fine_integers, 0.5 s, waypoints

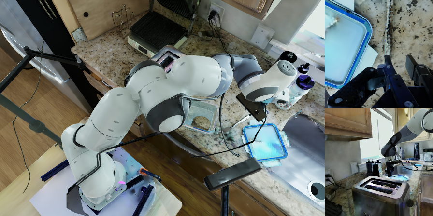R 631 -333 84, 0 1 -100, 32 95 1, 25. Camera 40 -292 984, 34 29 -90, 64 -77 -1
63149,-33259,8380,-5073,-30951,-144,2549

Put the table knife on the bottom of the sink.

63249,-34361,853,-4614,-31144,74,2700
